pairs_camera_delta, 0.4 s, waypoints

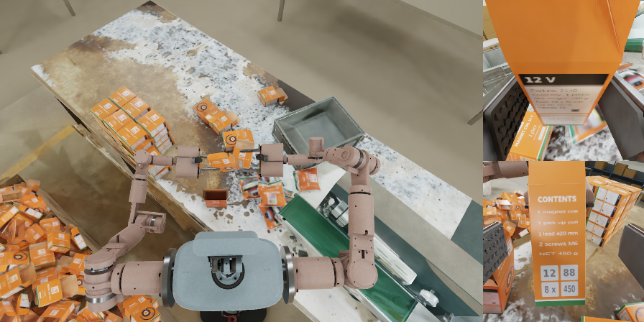R 5 -2 1261, -98 1 19, 5 -95 30, 81. L -115 12 1303, 99 5 12, -2 96 -28, 46. Camera 1376, 2 -48 -88

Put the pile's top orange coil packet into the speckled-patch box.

R: position x=+41 y=-41 z=+15 rotation rx=-12.4 ry=+19.6 rz=+16.9 grip=+1 | L: position x=+0 y=+0 z=+0 rotation rx=+0.1 ry=+0.1 rz=-0.1 grip=-3
